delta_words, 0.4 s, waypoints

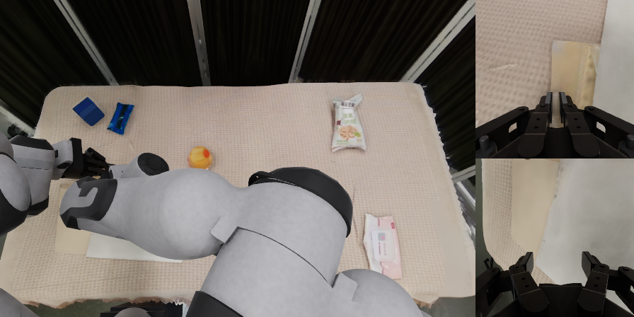R -367 808 128, -58 78 -23, 74 62 27, 59. L -406 850 297, 58 80 17, 27 1 -96, 9. Camera 873, 0 93 37, 100 0 0

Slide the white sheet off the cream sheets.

R left 52 down 23 away 13 tipaway 1 cw 1 tipleft 1 open 1 L right 2 down 1 near 1 cw 1 close 9
